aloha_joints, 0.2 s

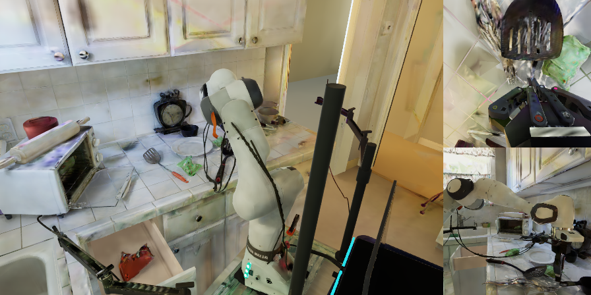R joints -14 38 -38 -83 15 112 15, 487 -494 28, -14 -6 -99, 90 40 -15, 6. Camera -324 661 721, 54 -70 -47, -79 -61 0
[-0.246, 0.671, -0.667, -1.456, 0.266, 1.962, 0.266, 0.07]

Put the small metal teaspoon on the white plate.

[-0.267, 0.693, -0.634, -1.382, 0.243, 1.952, 0.098, 0.00]
